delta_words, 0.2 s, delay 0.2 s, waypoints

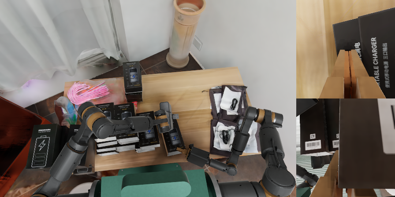R 158 1080 220, -92 7 39, 3 99 -11, 2. L 118 1078 399, 26 93 26, 7 25 -97, 0. Camera 1162, -1 90 44, 100 1 0

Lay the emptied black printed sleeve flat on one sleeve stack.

R left 4 near 1 cw 1 close 2 L down 1 tipaway 0
